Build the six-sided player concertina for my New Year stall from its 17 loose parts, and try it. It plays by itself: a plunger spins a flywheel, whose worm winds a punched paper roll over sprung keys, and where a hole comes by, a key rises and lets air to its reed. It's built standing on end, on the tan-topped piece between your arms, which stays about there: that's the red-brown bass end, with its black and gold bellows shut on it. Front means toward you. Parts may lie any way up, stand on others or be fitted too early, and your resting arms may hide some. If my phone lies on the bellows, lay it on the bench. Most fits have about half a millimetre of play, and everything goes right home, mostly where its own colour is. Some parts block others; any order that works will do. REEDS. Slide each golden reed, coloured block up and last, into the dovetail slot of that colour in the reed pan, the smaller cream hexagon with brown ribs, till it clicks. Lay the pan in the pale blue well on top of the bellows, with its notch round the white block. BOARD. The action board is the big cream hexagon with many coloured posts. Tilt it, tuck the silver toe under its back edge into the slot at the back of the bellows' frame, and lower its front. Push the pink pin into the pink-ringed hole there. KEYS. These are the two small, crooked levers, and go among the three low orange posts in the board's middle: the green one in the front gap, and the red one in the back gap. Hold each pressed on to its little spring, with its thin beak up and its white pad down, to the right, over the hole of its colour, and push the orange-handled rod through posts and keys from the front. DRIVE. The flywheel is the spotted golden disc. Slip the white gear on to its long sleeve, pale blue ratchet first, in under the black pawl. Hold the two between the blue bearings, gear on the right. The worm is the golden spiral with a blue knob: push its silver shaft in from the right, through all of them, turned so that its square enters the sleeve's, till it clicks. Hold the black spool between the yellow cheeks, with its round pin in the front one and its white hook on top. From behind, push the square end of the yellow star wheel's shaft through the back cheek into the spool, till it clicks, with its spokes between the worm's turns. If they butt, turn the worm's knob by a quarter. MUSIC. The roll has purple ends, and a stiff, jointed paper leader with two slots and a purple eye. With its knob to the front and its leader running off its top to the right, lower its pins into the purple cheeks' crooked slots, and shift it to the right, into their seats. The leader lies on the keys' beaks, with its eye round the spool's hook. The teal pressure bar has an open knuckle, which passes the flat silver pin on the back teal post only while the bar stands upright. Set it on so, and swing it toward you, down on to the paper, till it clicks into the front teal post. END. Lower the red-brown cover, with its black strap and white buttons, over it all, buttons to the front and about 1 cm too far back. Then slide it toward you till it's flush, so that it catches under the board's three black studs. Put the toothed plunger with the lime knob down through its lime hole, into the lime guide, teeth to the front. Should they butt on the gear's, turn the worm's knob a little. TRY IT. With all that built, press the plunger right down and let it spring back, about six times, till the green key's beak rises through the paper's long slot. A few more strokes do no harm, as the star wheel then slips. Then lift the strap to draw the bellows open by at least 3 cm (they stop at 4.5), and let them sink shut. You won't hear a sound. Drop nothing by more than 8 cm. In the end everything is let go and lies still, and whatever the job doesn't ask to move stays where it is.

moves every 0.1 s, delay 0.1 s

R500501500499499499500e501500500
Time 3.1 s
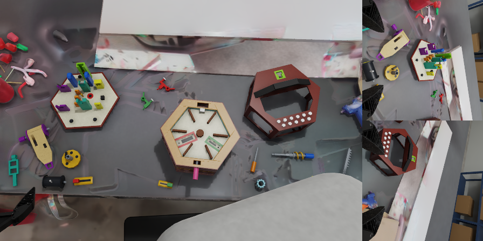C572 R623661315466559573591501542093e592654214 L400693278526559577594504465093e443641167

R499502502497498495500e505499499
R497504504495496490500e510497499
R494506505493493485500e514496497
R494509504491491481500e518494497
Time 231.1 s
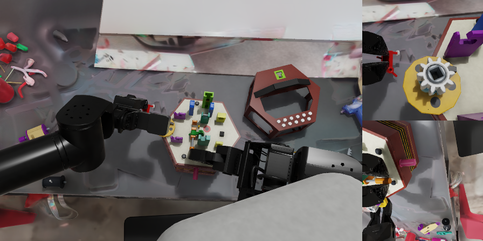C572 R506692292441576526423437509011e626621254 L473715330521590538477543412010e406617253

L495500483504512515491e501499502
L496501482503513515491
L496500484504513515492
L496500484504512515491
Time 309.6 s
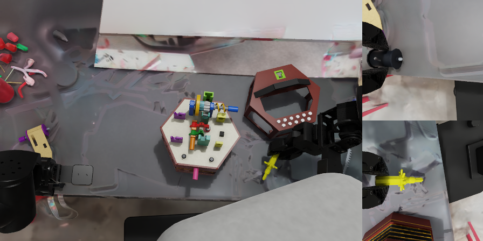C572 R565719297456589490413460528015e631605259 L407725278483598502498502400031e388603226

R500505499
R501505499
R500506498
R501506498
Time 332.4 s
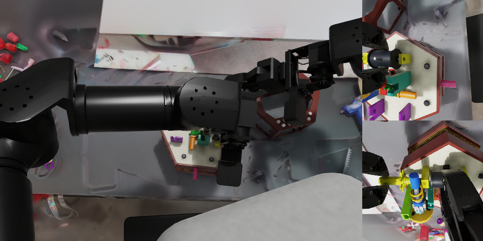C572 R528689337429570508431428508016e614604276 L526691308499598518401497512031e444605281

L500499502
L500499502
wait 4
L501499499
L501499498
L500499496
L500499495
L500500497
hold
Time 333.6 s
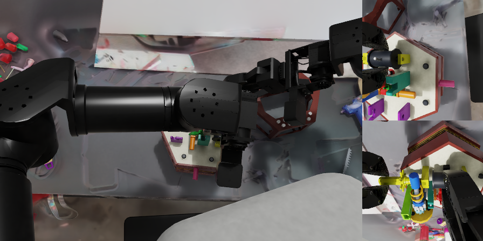C572 R528689337429570508431428508016e614604276 L526691307499598518401496512031e444605281

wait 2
R500500499
R500500497
R500500496
R499500495
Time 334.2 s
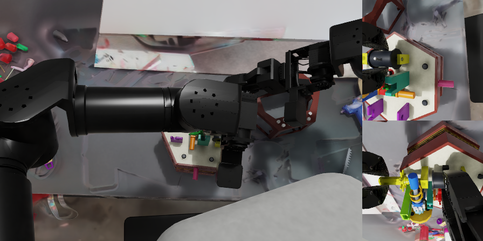C572 R528690336429570508431428508016e615604276 L526691307499598518401496512031e444606281

R499499496
R499499496
R499499496
R499500496
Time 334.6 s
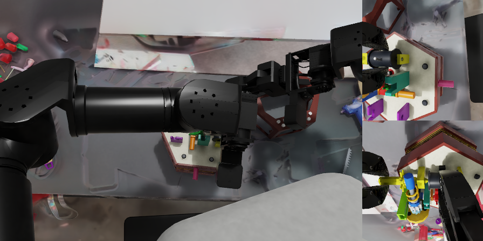C572 R528689334429570508431428508016e616604275 L526691307499598518401496512031e444606281

R499500496
R499500496
R499500497
R499500497
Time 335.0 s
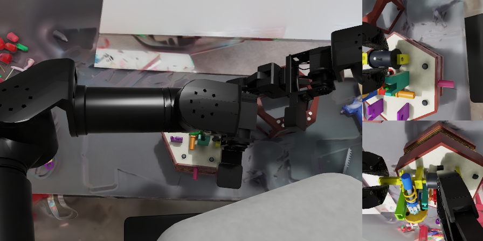C572 R528689334429570509431428508016e617604274 L526691307499598518401496512031e444606281

R499500497
R499500497
R498500497
R498500497
R499500497
R499500497
R499500498
R499500498
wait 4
R499500497
R498500495
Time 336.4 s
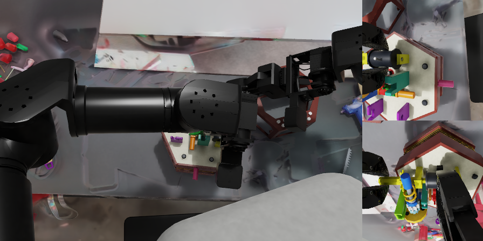C572 R528689333429570509431428508015e618604274 L526691307499598518401496512031e444606281

R498501494
R498501493
R497501494
R497501494
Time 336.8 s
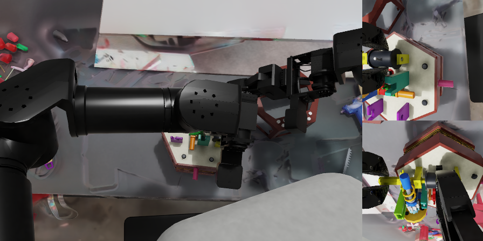C572 R528689333429570510431428508015e619603273 L526691307499598518401496512031e444606281

R497502494
R497502494
R497502494
R497502494
R497502494
R497502495
R497502495
R497501494
R497502494
R497502495
R497502495
R497502494 L500499500
R497502494 L500498500
R497501495 L499499501
R497501495
R497501495 L499500501
R497501495 L498500501
R497501495 L499501501
R497501495 L499502501
R497501495 L500502501
R497501495 L501502501
R497501495 L501502500
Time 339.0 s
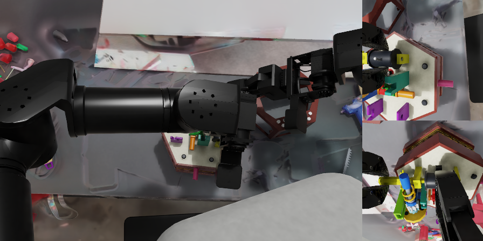C572 R528689333429570510431428508015e619603273 L526691306499598518401497512031e444606281

R497501495 L501501500e500506498
R497501495 L502501500
R497501495 L502500500
R497502495 L501499500
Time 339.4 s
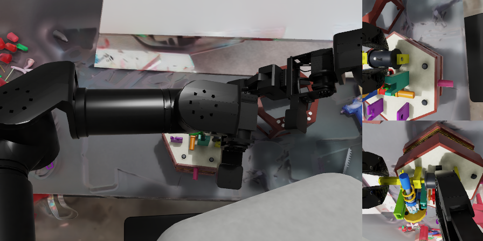C572 R528689333429570510431428508015e619603273 L526691306498598518401496512031e444607281

R497502495
R497501495 L501499500
R497501495 L500498500
R497502495 L500499501
R497502496 L500501501
R500500503
R500500503
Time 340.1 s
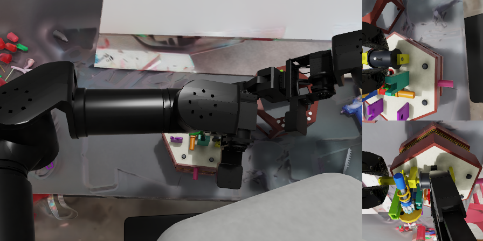C572 R527689330429570508431428508016e619604273 L526691307499598518401496511031e444607281

R500500502
R500500502
R501500502
R501500502
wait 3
L500501500500500500514
L500501500500500500510
L500501500500500500508
hold
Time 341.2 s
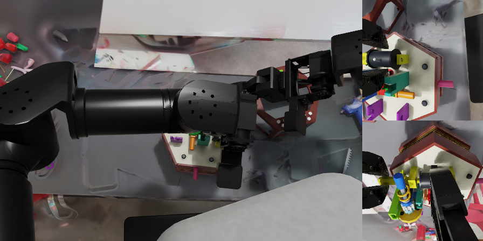C572 R527690331429570508431428508016e619604273 L526691307499598518401497511038e444607281

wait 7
R500500498
R499500496
R499500495
R498500493
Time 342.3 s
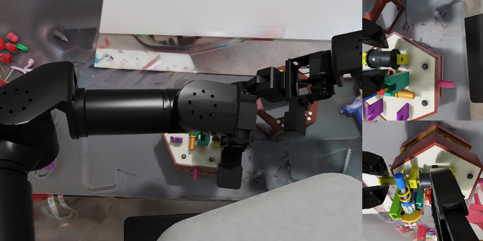C572 R527689331429570509431428508016e619604272 L526691307499598518401497511039e444607281

R498501493
R498501493
R498501495
R498501495
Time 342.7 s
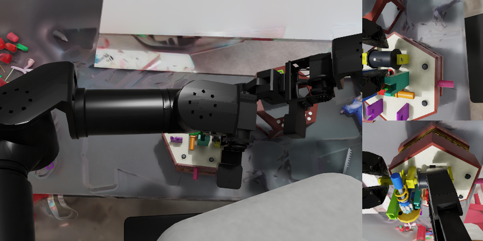C572 R527689330429570509431428508016e620604272 L526691307499598518401497511039e444607281

R499500496
R499500497
R499501497
R499501497
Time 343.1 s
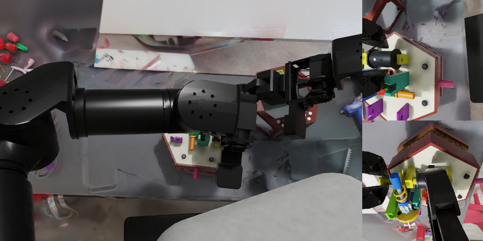C572 R527689329429570509431428508016e620603272 L526691307499598518401497511039e444607281

R499500498
R499500498
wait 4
R500500499499499497490
R500500499498499493490
R499500499499499491490
R500500499499499491490
R500500499499499492490
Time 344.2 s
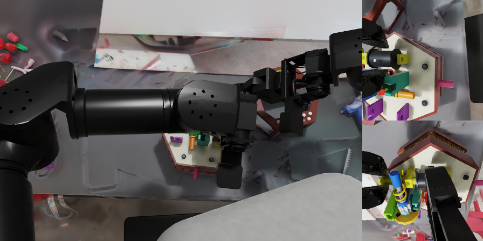C572 R527690329436576507424435509016e619602273 L526691307499598518401497511039e444607281

R500500499499500492490
R500500499499500495490
hold
hold
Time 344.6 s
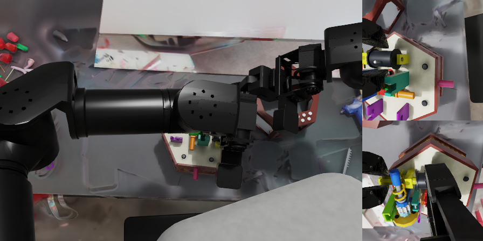C572 R527690329443582507419442510016e618601274 L526691307499598518401497511039e444607281

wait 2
R499500500500499500514
R499500500500500500510
R499500500500500500508
R502500504
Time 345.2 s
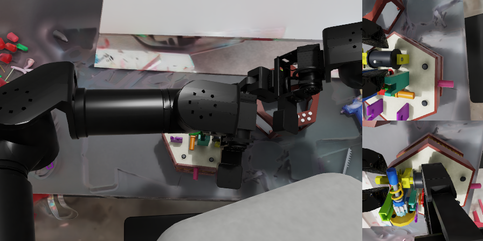C572 R527690328442582505419442509023e618601275 L526691307499598518401497511039e444607281

R502500503
R501499503
R501499502
R504495501
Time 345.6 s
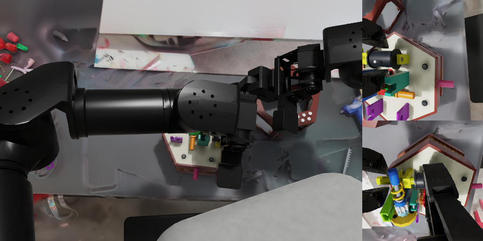C572 R527690328443582505419442509024e618601274 L526691307499598518401497511039e444607281

R507490500
R509486500
R508485500
R508486500
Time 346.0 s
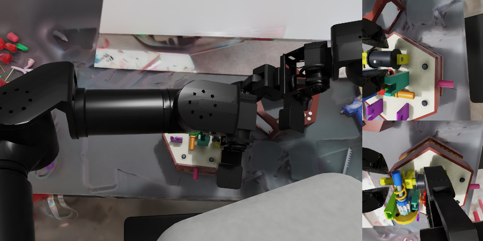C572 R530687328443582505419443509024e620599273 L526691307499598518401497511039e444607281

R508487500
R505492500
R501496501
hold
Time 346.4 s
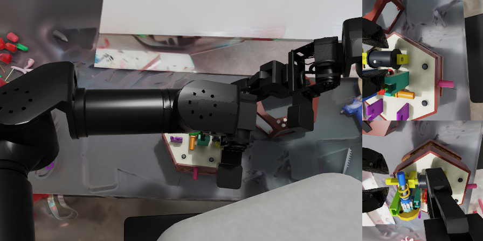C572 R532683328443582506419442509024e622598272 L526691307499598518401497511039e444607281

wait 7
L499481497
L498463494
L483458498500497498500
L466463502500495498500
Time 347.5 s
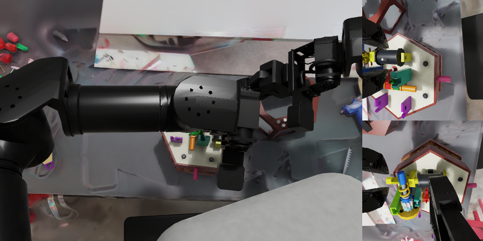C572 R532683328443582506419442509024e622597272 L524683305498598518401496511039e441604281

L458479505500494499500
L463490504500495499500
L463497502499496500500
L476498502
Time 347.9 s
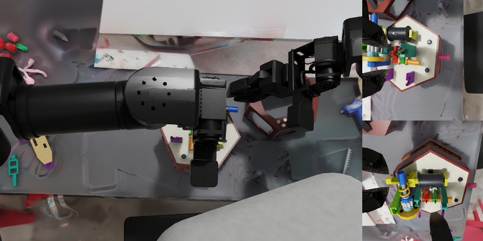C572 R532683328443582506419442509024e622597272 L508676306498598518400497504039e427600277

L476498502500497499500
L470498501500496499500e473490487
L462499503500496499500e469489484
L474499502
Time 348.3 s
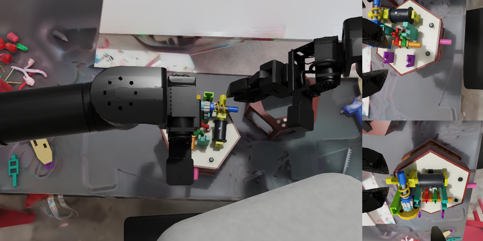C572 R532683328443582506419442509024e622597272 L497675307498598518400498500039e417598272

L473500501499497500507
L469500501499496500507
L462500502499495500506
L475499501
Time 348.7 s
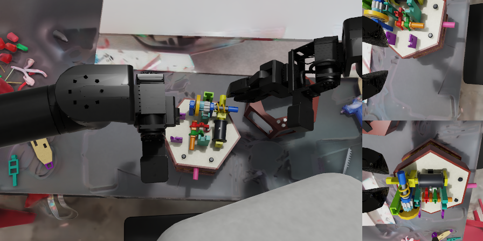C572 R532683328443582506419442509024e622597272 L484675308497598518400498495044e408595266

L475500501500497499505
L470500501500497499505
L461500503500496500500
L474500503
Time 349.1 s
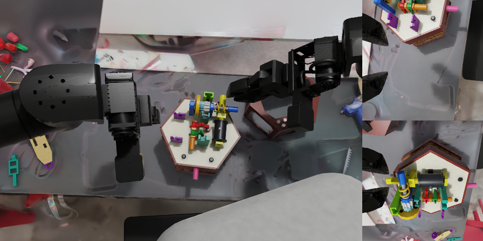C572 R532683328443582506419442509024e622597272 L473675308497598517400499491049e401593258

L474501503500497500500
L468502503499496500500
L460502505500495500500
L473501503500497500500
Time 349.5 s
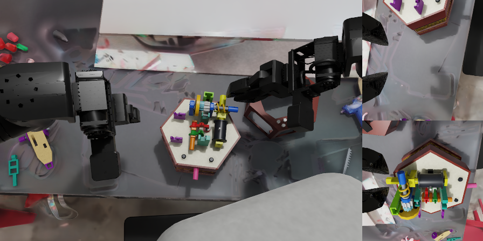C572 R532683328443582506419442509024e622597272 L461676308497599517401499487050e395591251

L473503503500497500508
L469506503500496500508
L460508504500495500507
L474506502499497500500
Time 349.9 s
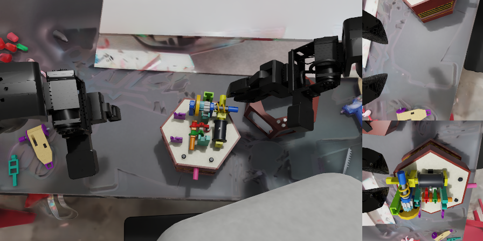C572 R532683328443582506419442509024e622597272 L449677309496599517402499482056e392590245

L473509502499496500505
L471513502500496500505e494505487
L463516502500495500500e494505485
L476511502499497499500
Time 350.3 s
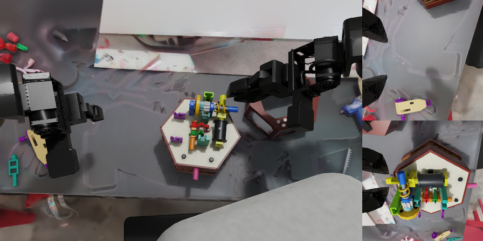C572 R532683328443582506419442509024e622597272 L438682309496599516402499478061e389590240

L475511503499497500505
L472515503500496500500
L466519502500495500500
L476515500499497500500
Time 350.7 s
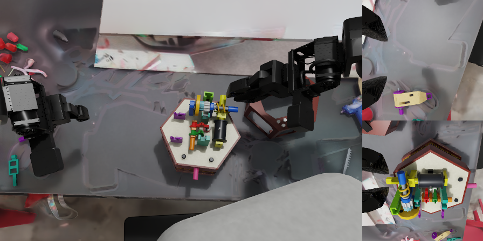C572 R532683328443582506419442509024e622597272 L427687311496599516404500473065e388591237

L476514500499497501500
L472517502500497500500
L467521501499496500500
L475515499499496500500
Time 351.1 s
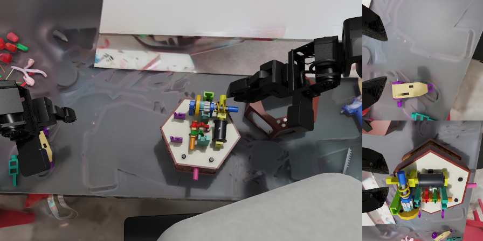C572 R532683328443582506419442509024e622597272 L415694311495599515405500469066e388592235

L477515500499496500505
L473518501500496500505
L468520501499496501500
L477515499
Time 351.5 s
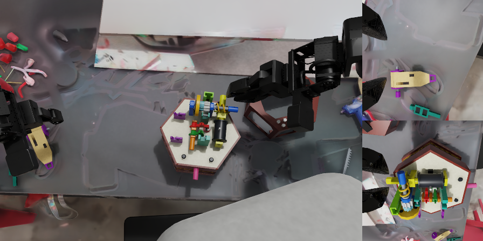C572 R532683328443582506419442509024e622597272 L407699311495599515406500465069e388593235

L482512501499498500500
L483511501500498499500
L483511500500498500500
L486509499
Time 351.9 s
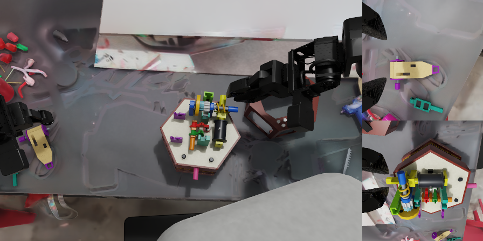C572 R532683328443582506419442509024e622597272 L399704312494599515408501462070e388594236

L491508499499498500500
L492506499
L494505499
L495504500
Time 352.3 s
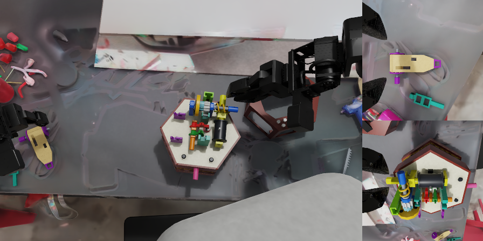C572 R532683328443582506419442509024e622597272 L395707312494599514408500460070e389594237

L495504500
L495504499
L495504499500499500500
L496504499
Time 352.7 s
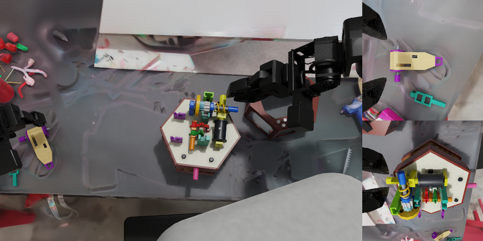C572 R532683328443582506419442509024e622597272 L393708312494599514408500460070e389595238

L498503500
hold
hold
hold
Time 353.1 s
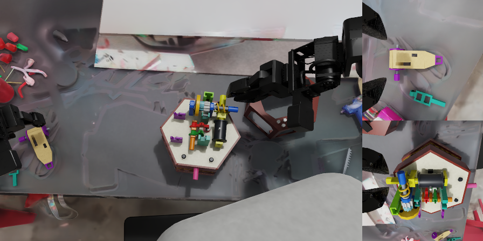C572 R532683328443582506419442509024e622597272 L392709312494599514409500459070e389595238

hold
R503501503499502499500e500500500
R510503510497507498500e499500500
R519505520494513497500e499501501
R530508527491518496500e497501502
R539511530488523495500e497501503
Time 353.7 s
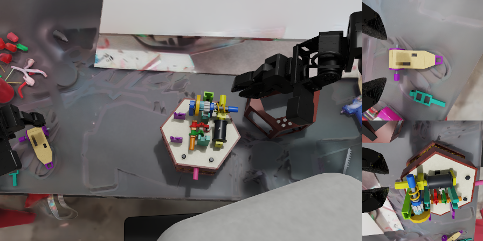C572 R537684333446584508419446524024e622598272 L392709312494599514409500459070e389595238

R547513528484527494500e496502503
R551512523481528495500e496502503
R552510518480528496500e495502504
R552509511479528497500e496502503
